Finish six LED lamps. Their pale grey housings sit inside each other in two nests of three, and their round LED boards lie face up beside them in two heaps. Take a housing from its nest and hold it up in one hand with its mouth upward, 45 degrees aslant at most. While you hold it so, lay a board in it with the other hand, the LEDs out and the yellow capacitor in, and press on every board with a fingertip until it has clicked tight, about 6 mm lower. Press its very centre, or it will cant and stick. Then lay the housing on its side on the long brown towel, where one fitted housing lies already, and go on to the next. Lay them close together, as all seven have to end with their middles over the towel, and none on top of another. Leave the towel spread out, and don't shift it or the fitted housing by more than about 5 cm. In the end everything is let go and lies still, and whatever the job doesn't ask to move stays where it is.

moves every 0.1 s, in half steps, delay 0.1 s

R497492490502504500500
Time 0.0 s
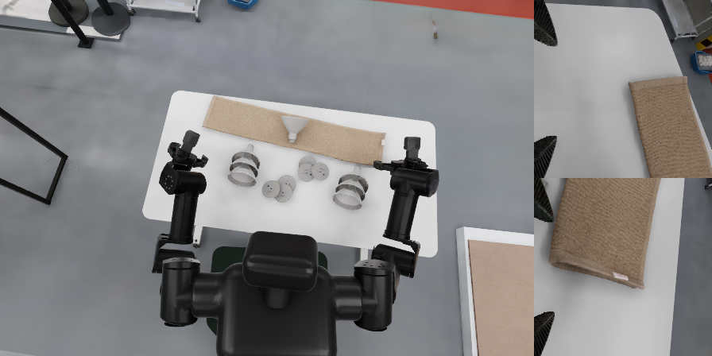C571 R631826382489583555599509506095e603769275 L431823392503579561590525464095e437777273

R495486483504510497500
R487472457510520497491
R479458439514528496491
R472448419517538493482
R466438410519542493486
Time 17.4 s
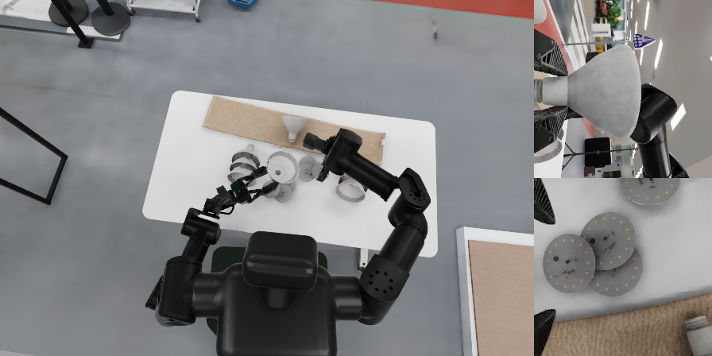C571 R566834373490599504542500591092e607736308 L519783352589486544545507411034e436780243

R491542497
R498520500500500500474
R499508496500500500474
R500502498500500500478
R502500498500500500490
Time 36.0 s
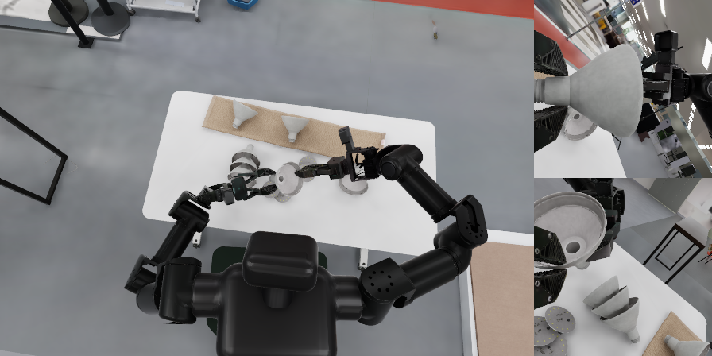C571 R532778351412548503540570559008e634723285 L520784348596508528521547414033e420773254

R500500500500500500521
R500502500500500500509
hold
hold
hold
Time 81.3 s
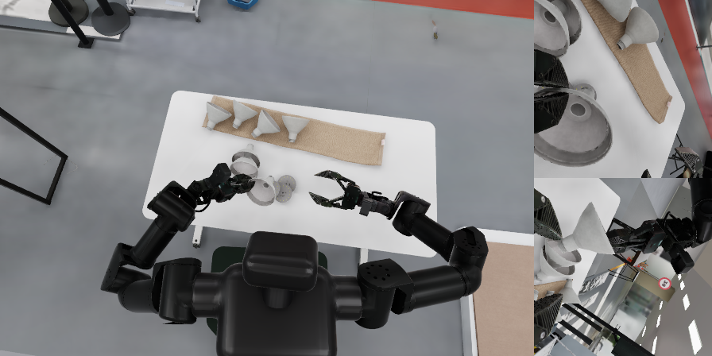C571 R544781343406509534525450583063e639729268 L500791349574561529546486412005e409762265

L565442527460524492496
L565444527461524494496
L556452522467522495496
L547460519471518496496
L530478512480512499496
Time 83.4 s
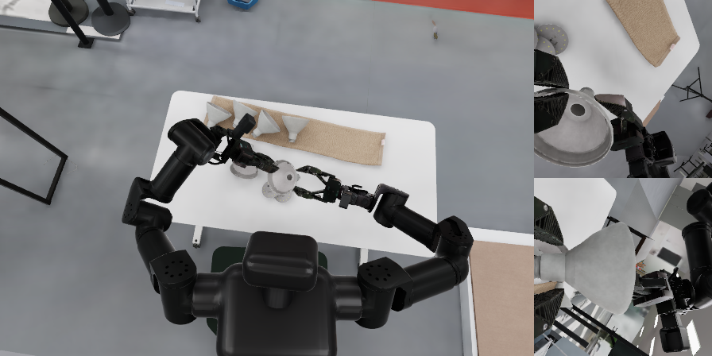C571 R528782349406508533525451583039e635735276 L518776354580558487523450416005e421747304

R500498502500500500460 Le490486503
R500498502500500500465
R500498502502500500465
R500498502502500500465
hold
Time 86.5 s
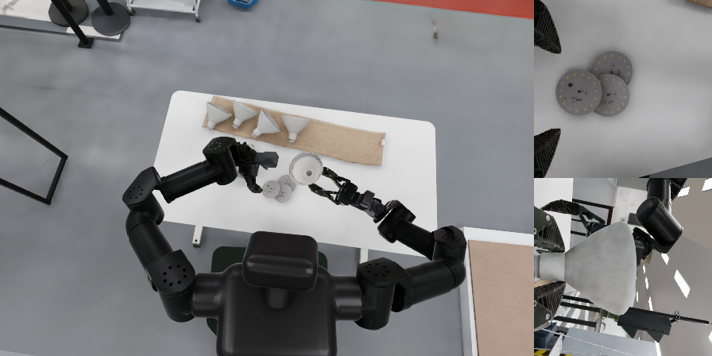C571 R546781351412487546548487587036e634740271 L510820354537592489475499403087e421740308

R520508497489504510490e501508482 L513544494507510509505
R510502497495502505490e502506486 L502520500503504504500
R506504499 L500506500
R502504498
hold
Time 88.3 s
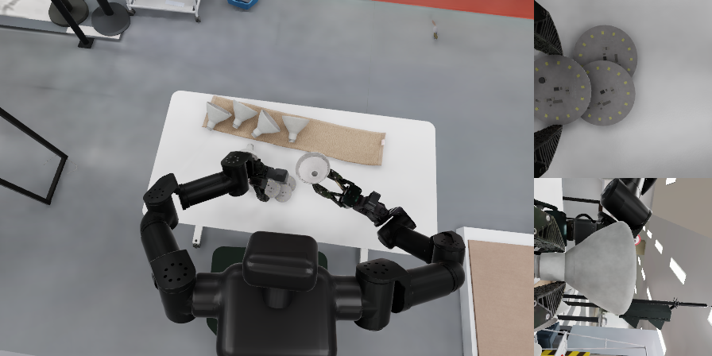C571 R548782351414486549550493586036e634741269 L515838352534594492472502404076e430749308

L502502498500500500491
L502502498500500500491
L502502498500500500491
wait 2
L500488498
L498476498
L490446503
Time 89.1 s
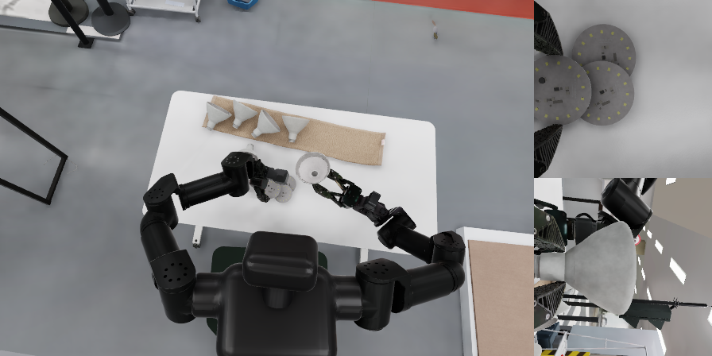C571 R548782351414486549550493586036e634741269 L515836350534594492472502404076e428747308

L485420510
L485394510502498500490
L483382507500496502490
L483374509498494502490e482458513
L483370509498494502490e486458514
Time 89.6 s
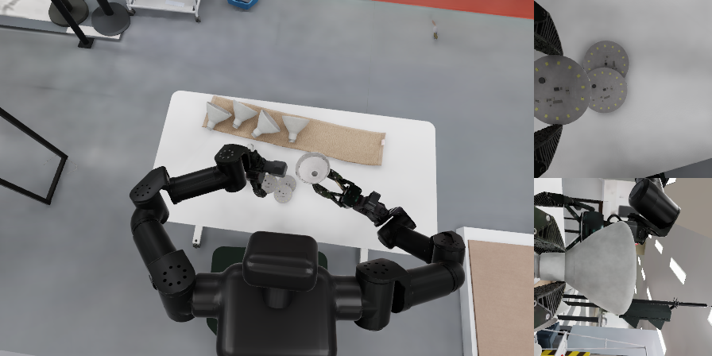C571 R548782351414486549550493586036e634741269 L511812351532594491475499403076e423738311

L483370509500494502490
L481370509500492502490
R488500502 L481370507501492504490
R478500501 L483370507501494504490
R458496500 L507372505500494502490
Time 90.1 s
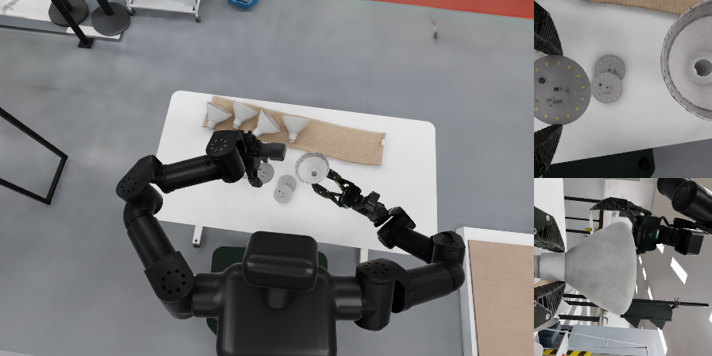C571 R547782351414487549550493586036e634742269 L506780351530595490481496402076e424725316

R444494502 L529376506500492502490
R450492502 L574418505500496502490
R464494501 L606456506500496502490
R482496503 L607488500
R490494502 L594496504500498502490
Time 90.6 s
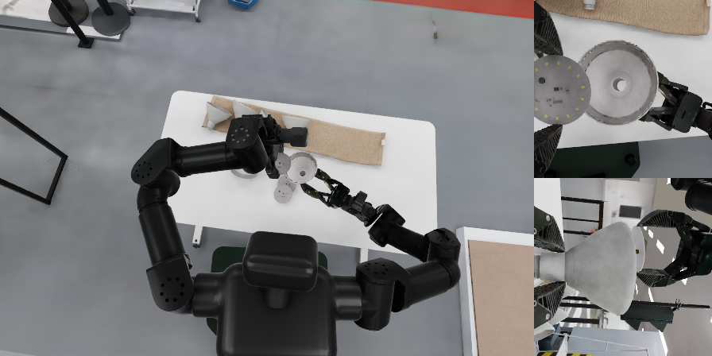C571 R537782351414486549550493586036e632744271 L525763351529595491485495401076e439714323

R496496503 L561500505
R498496500 L539498502
R498496500 L513496506
R498496502 L503496504
R498496502 L497498505
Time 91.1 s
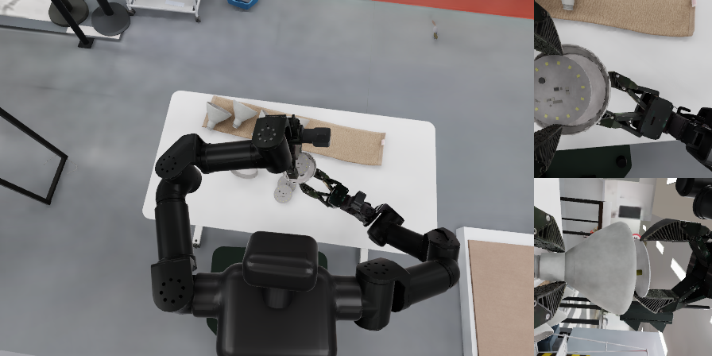C571 R537782351414486549550493586036e632744271 L535764351528596491485495401076e451713326

L499498504
L499498504
L498498502
hold
hold
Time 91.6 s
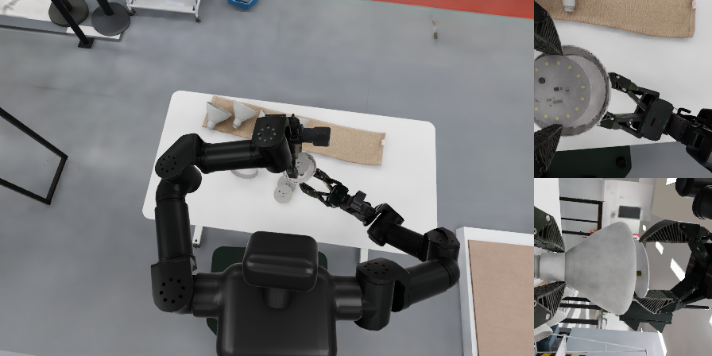C571 R537782352414486549550493586036e632744271 L534763352528596491486495401076e451713326

L502504500494500499490
L506508497490502498490
L513518490483504494490
L518524487478506491490
L515526490485504494490
L511524492493502497490
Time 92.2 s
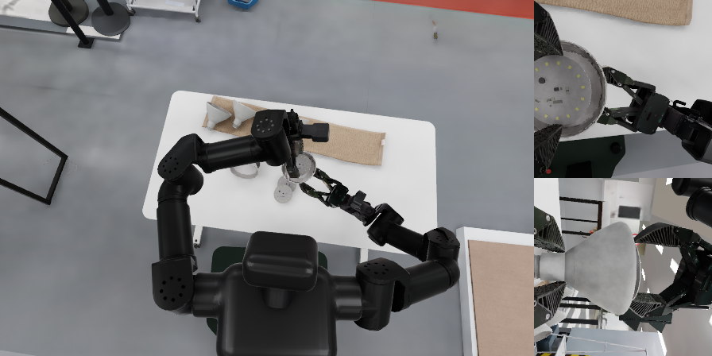C571 R537782352414486549550493586036e632744271 L536768351531593479483484403076e451716325

L509512495500502498514e500498500
L504504497500500498509e498492500
L500498498500500500507
hold
hold
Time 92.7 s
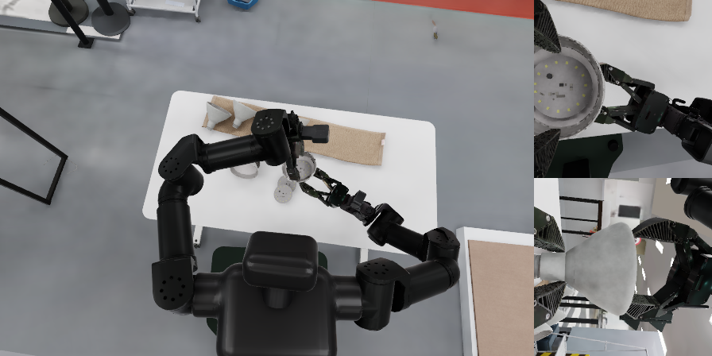C571 R537782352414486549550493586035e632744271 L537770350532592479483484403084e451717325

hold
hold
hold
hold
L498490500
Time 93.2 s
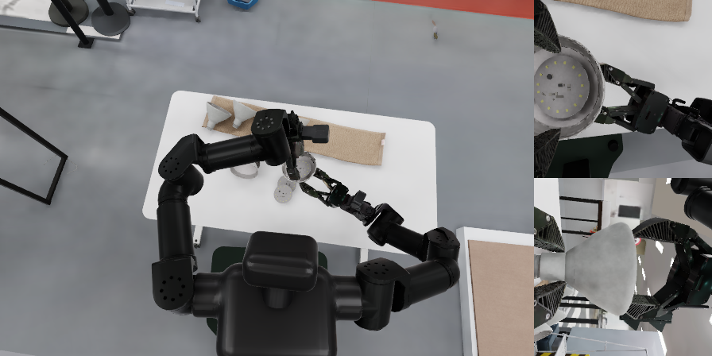C571 R537782352414486549550493586035e632744271 L537769350532592479483484403084e451715325

L494480501
L483460509509498503473
L472448512517494506473
L475454512519496505466
L481470509515498504478
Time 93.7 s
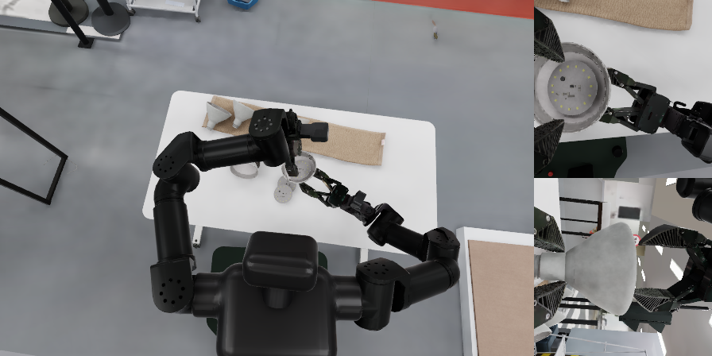C571 R537782351414486549550493586035e632744271 L534761352529595488485492402057e449711326

L489486506506498501488
L495496505
L499500504
hold
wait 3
L502508502498500500475
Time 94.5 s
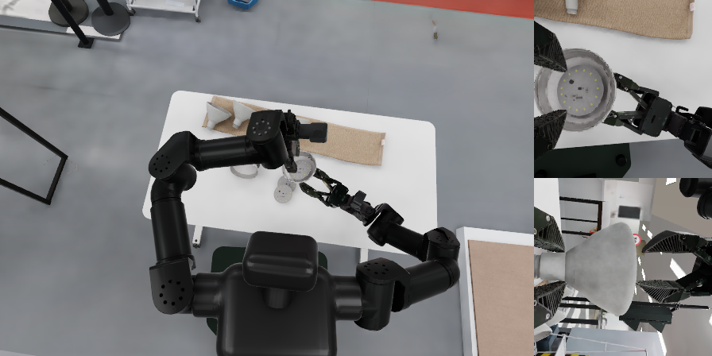C571 R537782352414486549550493586035e632744271 L532759352529595490486494401046e448709325

L506518501498500500475
L512532498496502501460
L514542496496504503472
L513542494498502502484
L513538492
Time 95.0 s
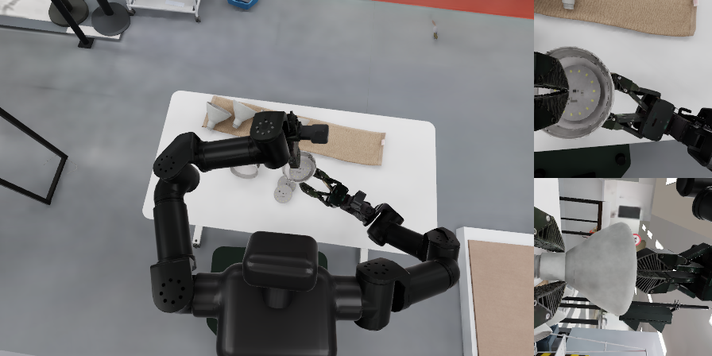C571 R537782352414486549550493586035e632744271 L535766352528595488485492401000e450712326

L509532493
L507526493
L505522495e502502500
L505522495e502500500
L505520493
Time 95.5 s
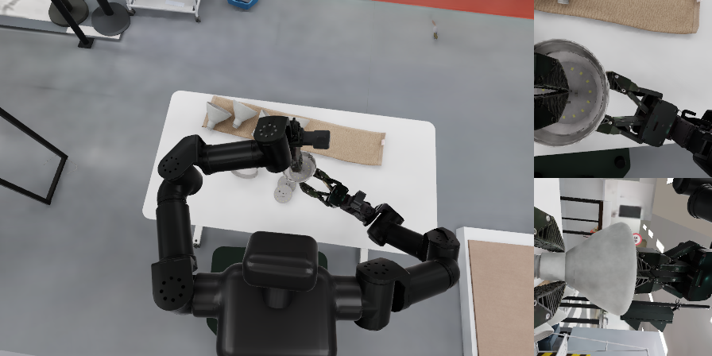C571 R537783352414487549550493586035e632744271 L536772352529595489485493401000e451716325

R500496498 L505522493
R500492498 L505524493
R498488498 L505522493
R496486499 L503518493
R494486499 L501516492
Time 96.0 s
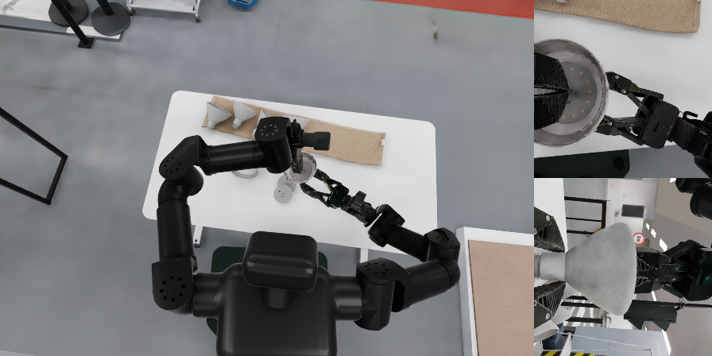C571 R538784352414488550551493586035e632744271 L537774352529595489486493401000e451716325

R494484499 L499506494
R494484499 L495498495
R494484499 L490472498
R496490501 L484454502e488452502
L481442505500500500531e484444500
R506518501495502497490 L479438507500500500531
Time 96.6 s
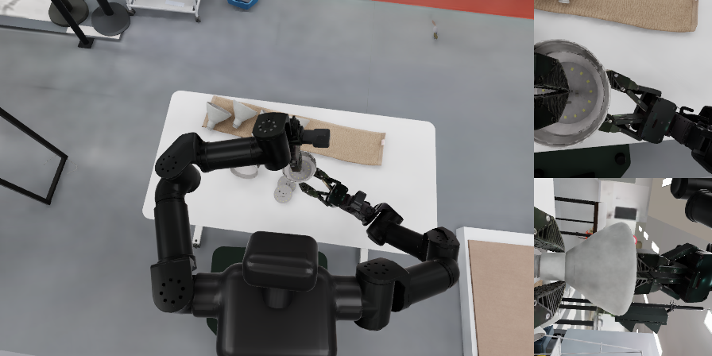C571 R536779351414484548550492587035e632744272 L534766352529595488485492401005e450711326

R506520501495502497490 L486454502500500500540
R506514501 L492470499502500500525
R504510501 L495488497500502500514
R502506500 L499494496500502500505
hold
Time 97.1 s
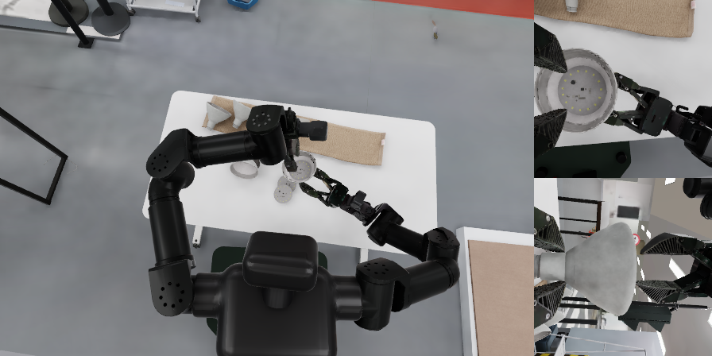C571 R537782352414485549550493586035e632744271 L532759352529595489485493401044e446705325

hold
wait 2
R507502507498504498490 L487502496499500496500
R516504514493508497490 L475506494502498490500
R533504529487516494490 L444514490507494477500
R547506545482524491490 L420520480509494468500
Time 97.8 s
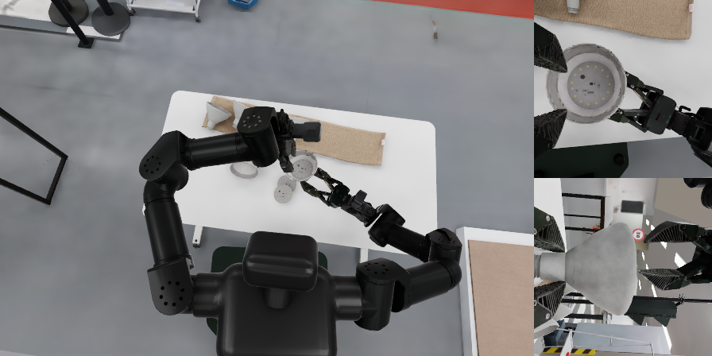C571 R542784356418493557558498582035e634739269 L524760351539592493487498401044e431715317

R564508559478532487490 L396532481510488462500
R573508566476536487490 L392540482514484459500
R577506569476536486490 L388558495517474465496
R575506569474536486490 L393570504518468473500
R573502570476536486490 L399580511517464479500
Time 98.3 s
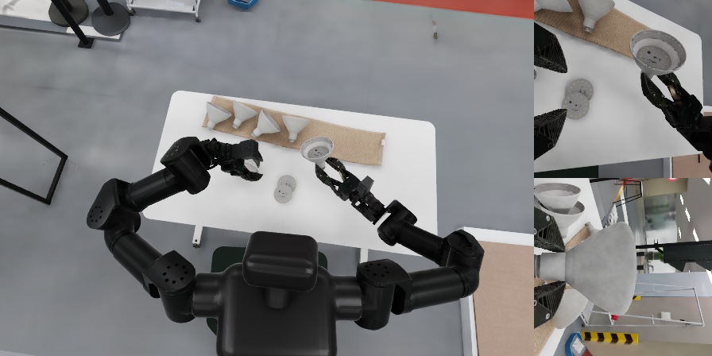C571 R562790373443521579582506557035e640729267 L497773353564575520511517402042e399731288

R573500570476536486490 L401586517516460483500
R574502572476538487490 L404590519514458484500
R572500572476538487490 L404590519514458484500
R563520567476536487490 L404598521514458484500
R557532568478534487490 L408602520516458483500
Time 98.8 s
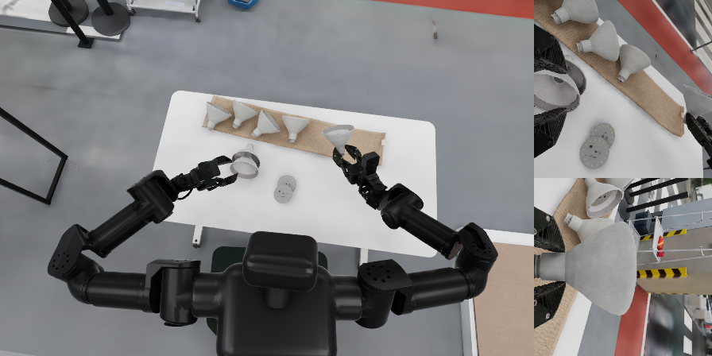C571 R580796388474545585596505527035e639726270 L475790360561559553546528416041e386732262

R545566554478532487490 L444604521512464484500
R533584546480530489490 L479604523508470485500
R519600530481524493490e455566547 L505570521506480485500
R512602525485520492490e451568538 L508544513503488491500
R506588513489512496490 L503514510503494495500
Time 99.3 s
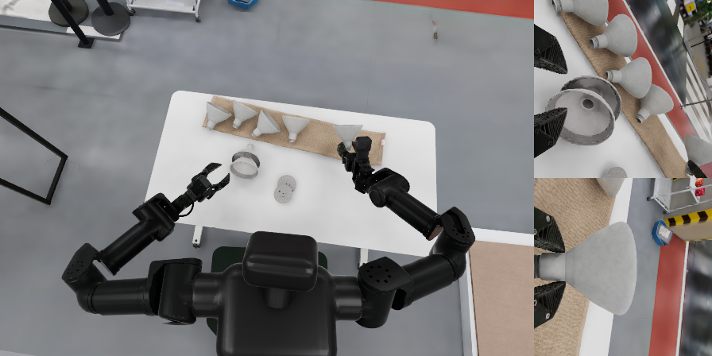C571 R591818398501562579600497501035e632735281 L468810366553547571567527431041e389741255

R497568505494506499490 L503504504
R501542504
R496532501
R496516501
R496504501
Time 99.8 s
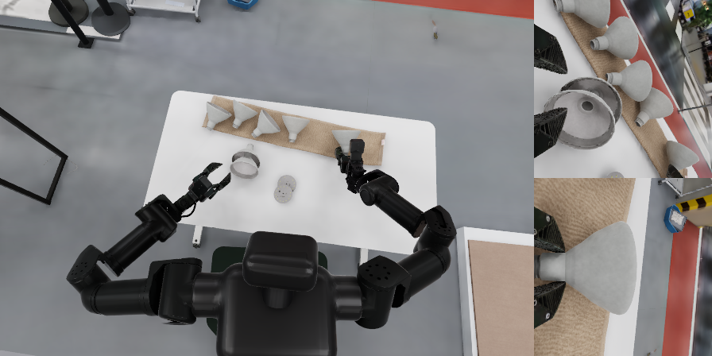C571 R592829398504564577600497498035e626742284 L469810366553546571568527432041e391744254

R496500501
R496500501
R496500501
R496498501
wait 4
R498500502500500500514 L505506505
R500500502500500500512 L510512511
R500500502500500500510 L520524523498496500500
L526534537
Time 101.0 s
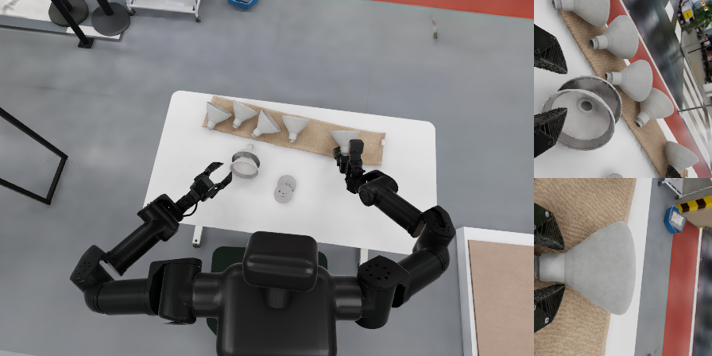C571 R591830398503564577600497498044e626742284 L470813369552546572569527433041e393748256

R502488498 L532530540500498500492
R501476494 L527526542500498500492
R502450488 L521518531500500500491
R503432481 L513512522500500500495
R500412474510486500500 L505506509500500502467
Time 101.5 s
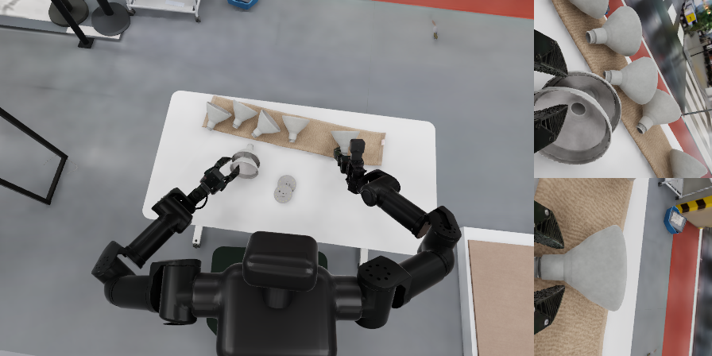C571 R590821395503564577600497498045e631737280 L477819377551546573570527434032e401758260

R499406466518472499500 L502502502500500500468
R510410458522464497500 L500500500500500500478
R507418452522460497500 L500500500500500500495
R507424450522460497500
R502426449524460496500
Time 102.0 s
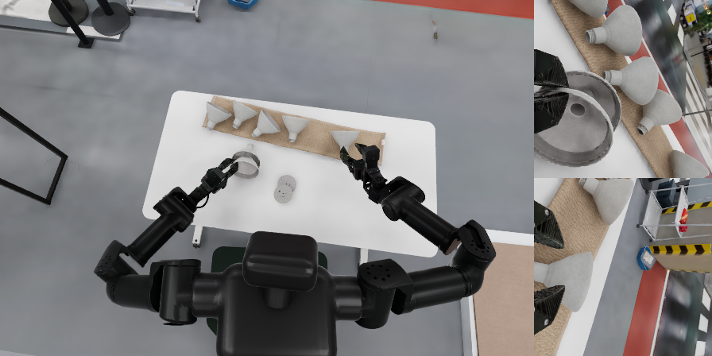C571 R588797386475547585595494531045e641724267 L477819378551546573570527434005e401758260

R485444444524460496500 L498494488
R469462440524458496500 L496490474
R447484433522458497507 L491478451
R439496434522460497507 L488470435
R431500432522458499509 L501460425496504499496
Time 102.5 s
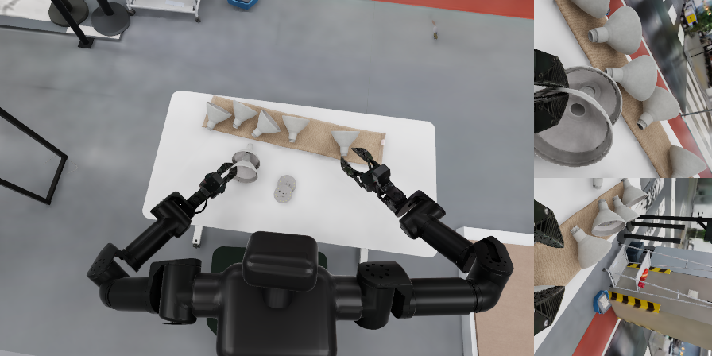C571 R577785372444529578576480562049e644718259 L475815369550546573570528434005e397753257

R429500434522458499505 L510452422489506496496e461440470
R429500434522458499507 L544434445474512490496e476460502
R427496434524458498505 L574426469461520486496
R428496436524458498507 L590404490461524482496
R426496436522458499505 L589406497459522482496
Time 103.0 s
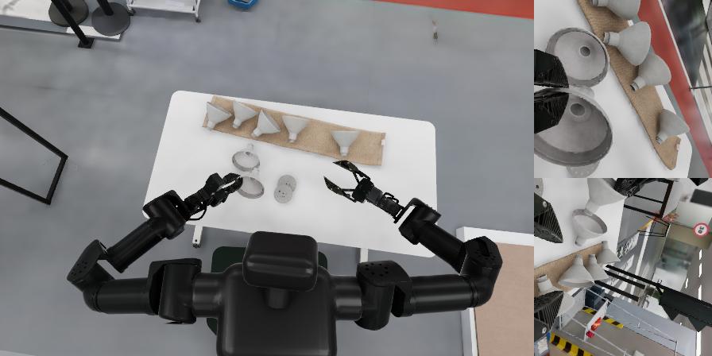C571 R557783354417514555547463580058e642724261 L488802355564558550562500421005e393746261

R435496445520464499506 L583414502459522482496
R444494454518468499500e486538512 L578422504459522482496
R461494471514478500500e489530506 L572434505457522482496
R477498481508488501500 L569438504457522482496
R490502489502494500500 L561446505461520484496
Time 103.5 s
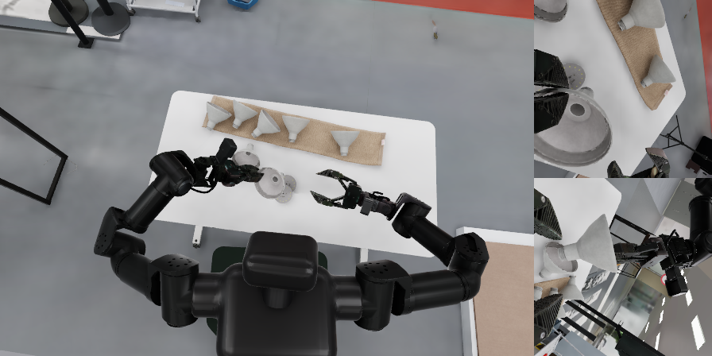C571 R545781343406509534526450583064e639731265 L508785353579560511542458419005e406750286

L555450502465518485496
L537466502474512492496
L525478502485508494496
L510490500493504497496e501480518
Le493484507
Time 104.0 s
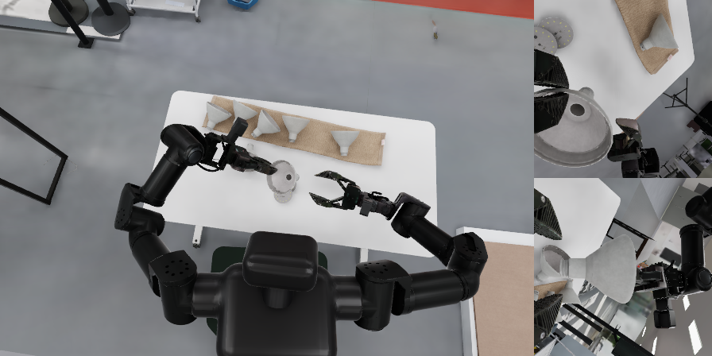C571 R544781343406509534525450583064e639732265 L517778353584553491530440426005e416747300

hold
hold
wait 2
R490500503
R483502507
R462502516500498502500
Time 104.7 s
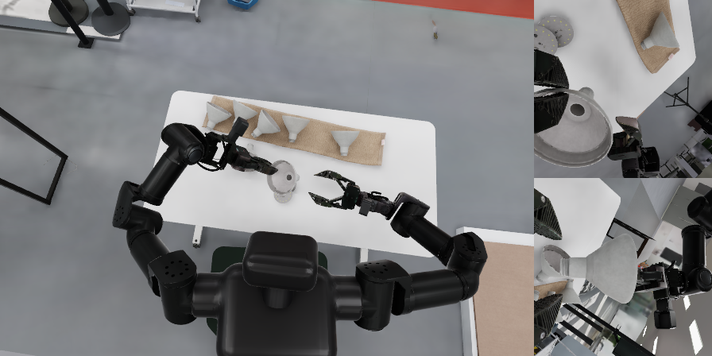C571 R543782344406509534525451583064e638733266 L517778353584554491530440426005e415745301

R447504522501498504500 Le488482504
R439504523501498504490 Le486480504
R439504523500500502490
R456500517500500500488
R469496509500498500493
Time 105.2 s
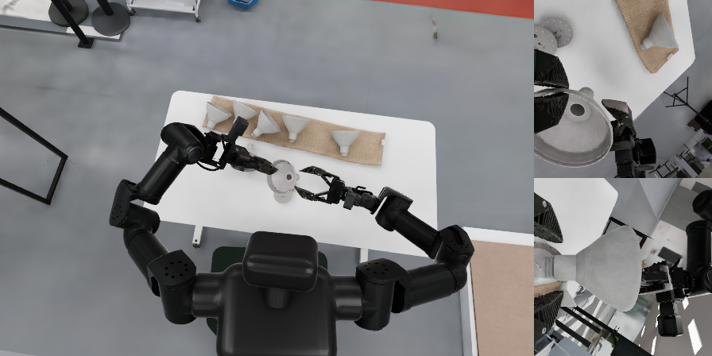C571 R530783349406508533525452584054e635739271 L517778353584554491530440426005e414744301

R486498504502500500460
R494496501502500502460 Le492486503
R500500500500500500460 Le492488503
R500500500500500500467
R500500500500500500467
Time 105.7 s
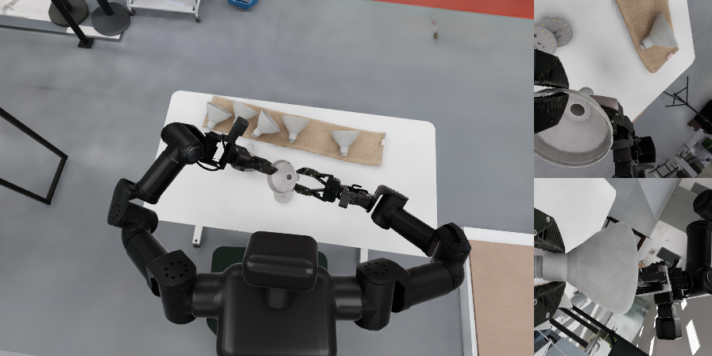C571 R528783350406507533525451583033e634740272 L517778353584554491530440426005e413742301

R500500500500500500467
hold
hold
hold
hold
L500500500500500500526
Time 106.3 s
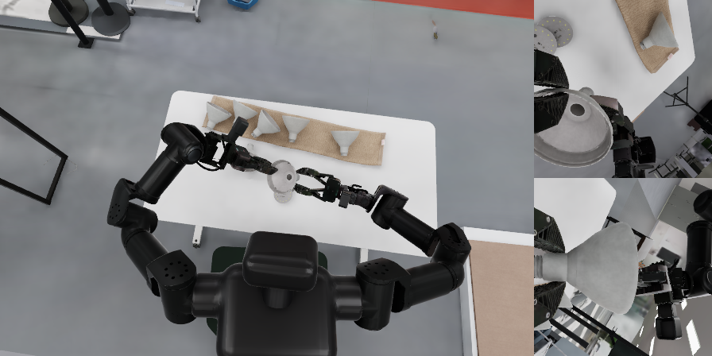C571 R528783350406507533525451583033e634740272 L517778353584554491530440426006e413742301

L500500500500500500526
L500500500500500500522
L500500500500500500509
hold
hold
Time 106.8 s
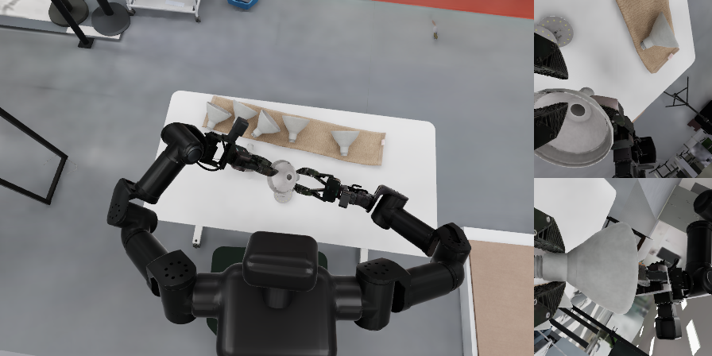C571 R528783350406507533525451583033e634740272 L517778353584554491530440426029e412742301

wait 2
L488492502
L476484504
L450476504503504504509
L430472503507508509509
R512500500496502503490 L441514501518516524517
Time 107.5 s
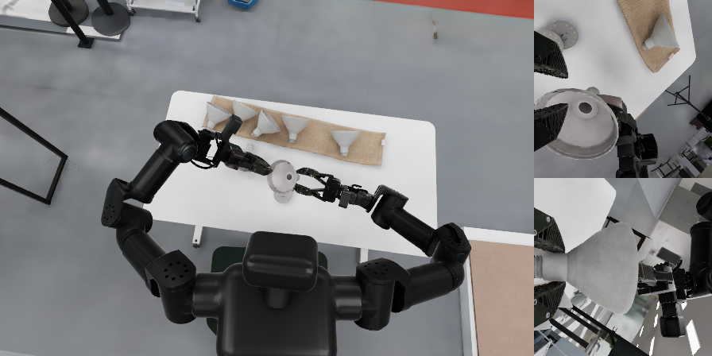C571 R529783350406507533526451584033e634740271 L506774354581558490530445422037e410737301

R524500500495502507490 L467554493525526535513
R548502499490504512490 L481572483528532538519
R562506499486508514490 L482568487530530536514
R573508499484510515490 L494574485528530536519
R575508499484508515490 L504578485526530539513
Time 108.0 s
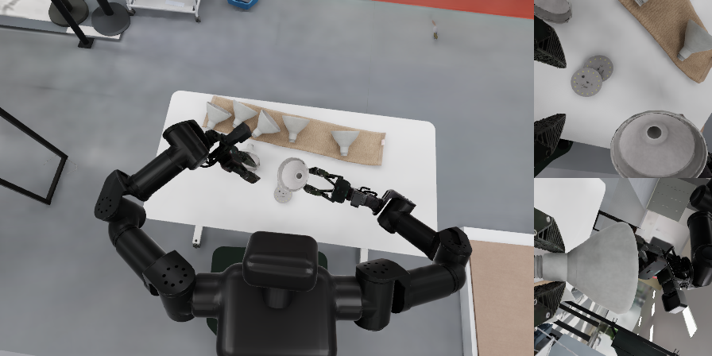C571 R540782350407499537534462586033e635740269 L500791352557582491523473407059e411732305

R575506501484508517490 L530582481526532539518
R575506501482508517490 L544586483528532536512
R575508499482508517490 L566592482528532536516
R575506499484508517490e502508475 L577596484528530536511
R570506497484508517490e502508475 L580588482523526533513
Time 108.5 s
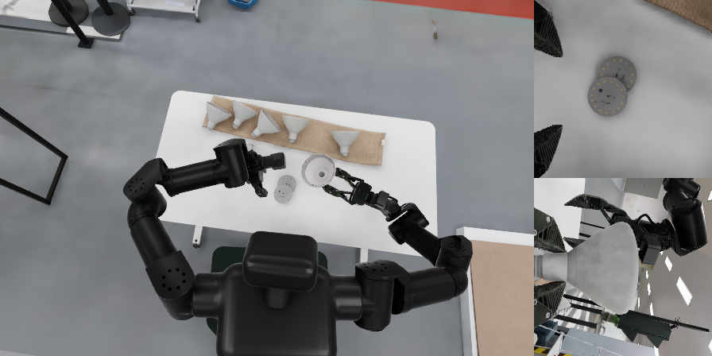C571 R559782350410491543544481588033e635740265 L513813349526597502501502400082e428733315

R571504499484510517490 L569580488521522529509
R554504498488506512490 L547554493513516520508
R538504498493504507490 L527534494508510513500
R516502498 L509514505505504507500
R506502497 L504504499e511492504
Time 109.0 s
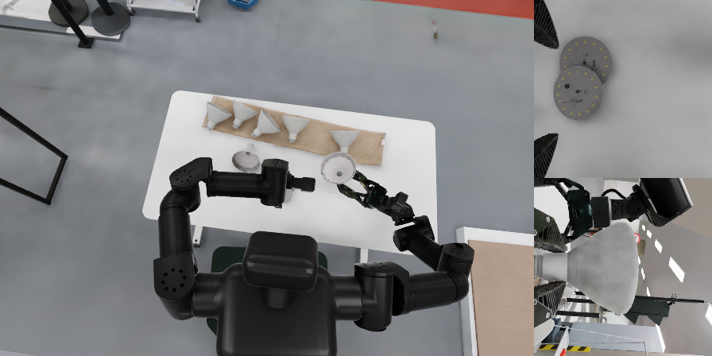C571 R571782351414486549550493586033e636741262 L524826346511599511487512402092e449737320

hold
hold
hold
L504500497
hold
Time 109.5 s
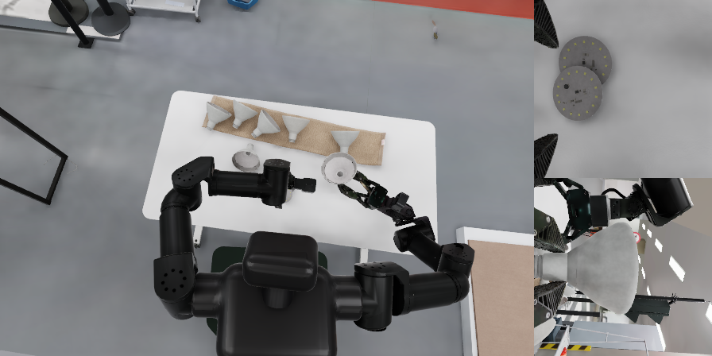C571 R571782350414486549550493586033e636741262 L524826347510599511487512402092e451736320

hold
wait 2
L502512500500494500500
L504524501498488502500
L506546499497482505500
L507560503499480504500
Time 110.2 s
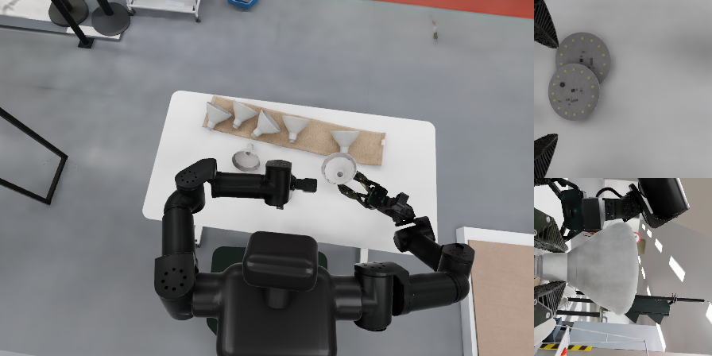C571 R571782350414486549550493586033e636741262 L525830347508599511494512401092e453740319

L504554499496488503500
L500538502
L501516506500498500474
L498506498500500500474
L500500500500500500478
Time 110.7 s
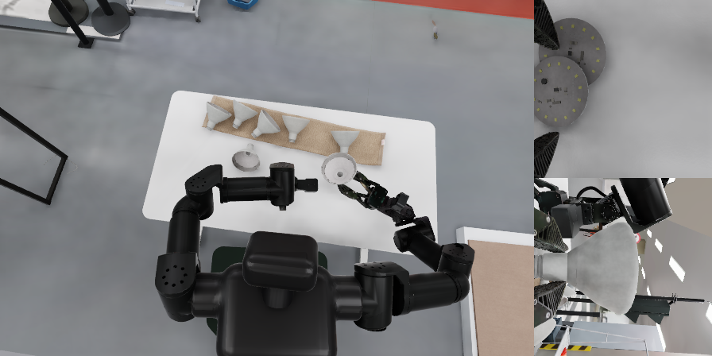C571 R571782350414486549550493586033e636741262 L526838348506599511499511401077e458745316

L502502498500500500489
L500502498500500500491
L500502498500500500491e501492504
L500502498500500500491
hold
